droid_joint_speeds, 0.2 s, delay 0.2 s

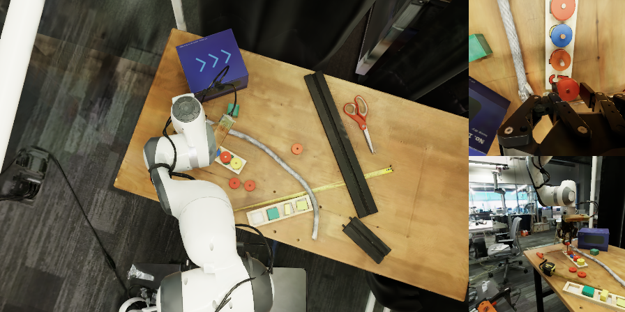R joints -3 25 15 -112 -6 137 -49, 608 130 82, 1 3 -100, -89 46 0, 35. Camera 332 -14 1374, 17 1 -99, 6 -100 0

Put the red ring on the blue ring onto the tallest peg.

[-0.03, 0.01, 0.03, 0.00, -0.02, 0.00, 0.02, 0.75]
